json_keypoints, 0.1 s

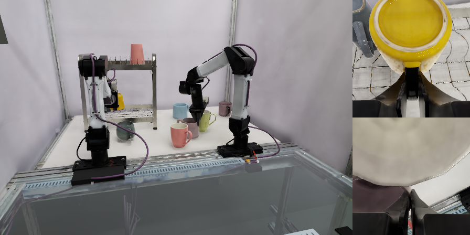R 202 -168 79, 7 -18 -98, -58 -81 11, 3. L 496 258 128, 95 -19 -23, -19 -98 1, 12. Camera -824 188 469, 92 -22 -31, -23 -97 0
{"right": {"points": [193.4, -146.4, 196.6, 208.3, -158.5, 77.6, 194.9, -177.2, 80.1]}, "left": {"points": [381.6, 280.2, 156.0, 493.1, 241.9, 128.2, 499.2, 273.6, 128.0]}}

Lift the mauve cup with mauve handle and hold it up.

{"right": {"points": [193.4, -146.4, 196.6, 207.4, -159.8, 77.8, 195.8, -176.0, 79.9]}, "left": {"points": [416.0, 276.5, 160.0, 529.1, 244.5, 133.4, 532.8, 264.1, 133.4]}}
